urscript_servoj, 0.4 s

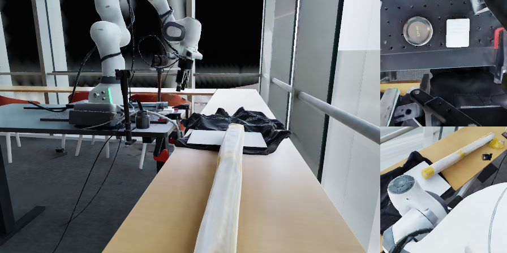R joints -2 -6 12 -159 3 143 7, 321 56 180, -21 -2 -98, 0 100 -2, 88. Camera 634 -1240 325, -19 95 -24, 98 20 0
servoj([-0.0355, -0.1125, 0.2129, -2.7828, 0.0550, 2.4895, 0.1202])
rq_move(0)

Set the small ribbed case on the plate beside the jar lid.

servoj([-0.0373, -0.1319, 0.2041, -2.7583, 0.0830, 2.4301, 0.0757])
